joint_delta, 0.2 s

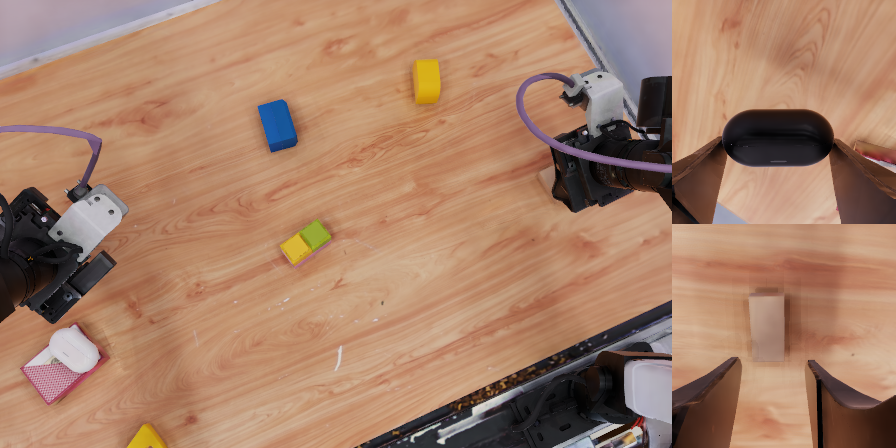R joints -25 81 44 -28 -13 -25, 264 -406 46, 46 2 -89, 6 -100 1, 46. L joints -8 100 75 -36 7 60, 412 262 105, 45 -18 -87, -85 -39 -36, 68. Camera 157 -6 755, 24 -10 -96, -39 -92 0

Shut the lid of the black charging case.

R501490494509486501501 L543481534341521561487
